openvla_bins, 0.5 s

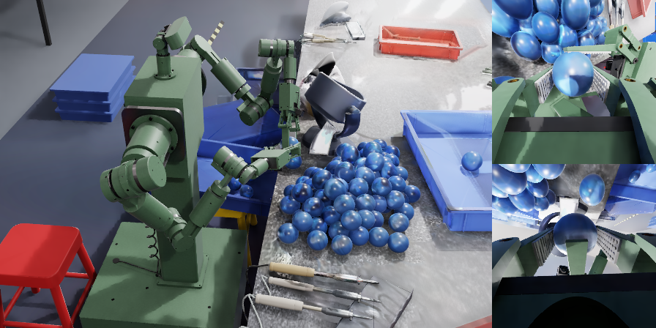R 149 -61 1827, 43 -28 86, -89 1 45, 58. L 148 -57 1827, -1 100 -6, -45 -6 -89, 54. Camera 1141, 0 -83 -56

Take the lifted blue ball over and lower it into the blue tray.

126 128 125 128 128 128 255 129 128 131 128 128 128 142
